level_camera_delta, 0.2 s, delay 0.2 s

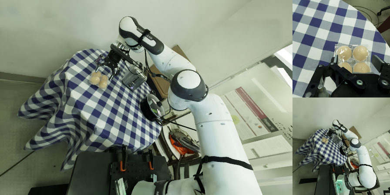R 32 386 525, 13 81 -57, -98 0 -22, 82. Camera 461, 48 45 76, 68 -73 0

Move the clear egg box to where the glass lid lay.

R500520506503498500499
